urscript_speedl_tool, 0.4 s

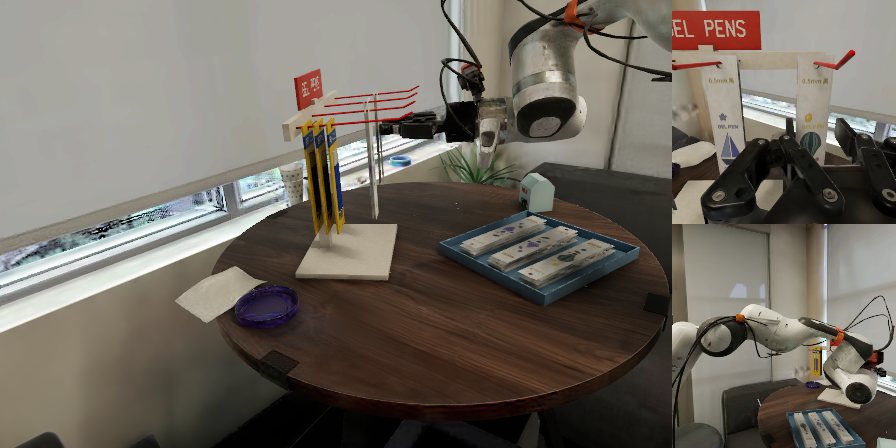R 82 179 877, -98 0 20, 20 0 98, 47. Camera 386, -4 39 92, 100 9 0

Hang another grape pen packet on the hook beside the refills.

speedl(in_tool([-0.017, -0.021, -0.133, 0.27, -0.40, -0.28]), a=5)
rq_move(119)
